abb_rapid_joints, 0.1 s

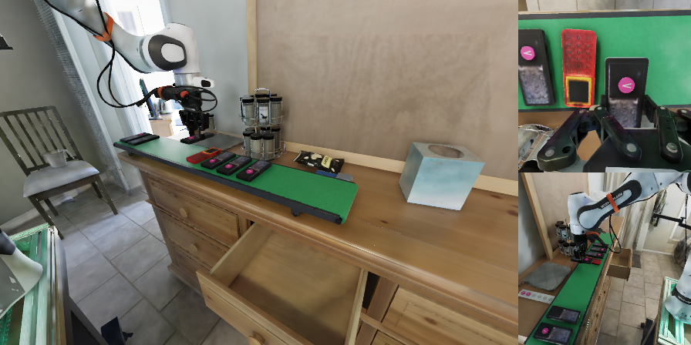R joints 1 13 9 -113 -3 124 1, 579 103 102, -4 -1 -100, -21 98 0, 53. Camera 250 -611 335, 59 66 -47, 73 -68 -4
MoveAbsJ [1.4,12.8,9.1,-113.3,-3.3,124.3,0.8], vmax, fine, tool0;
g_MoveTo 53.3;

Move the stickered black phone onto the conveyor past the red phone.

MoveAbsJ [-1.2,6.5,7.8,-122.2,-1.8,128.8,-5.4], vmax, fine, tool0;
g_MoveTo 12.9;
